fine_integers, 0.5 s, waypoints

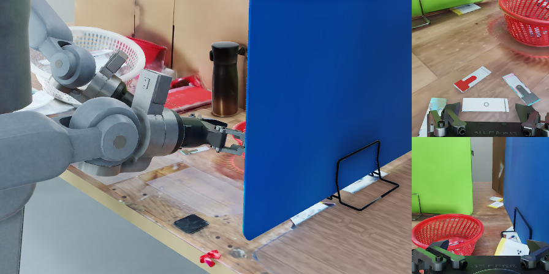R 417 -215 136, 95 14 -27, 14 -99 -1, 103. L 458 99 7, 66 -43 -62, -55 -84 -1, 77. Camera -112 -908 483, 50 78 -38, 84 -54 -1
41726,-21492,13609,-24289,-1590,-18335,10320,45782,9893,677,25131,-7520,12297,7713

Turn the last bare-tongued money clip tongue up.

41726,-21492,13609,-24289,-1590,-18335,10320,45986,10022,1019,25112,-7520,12350,5808
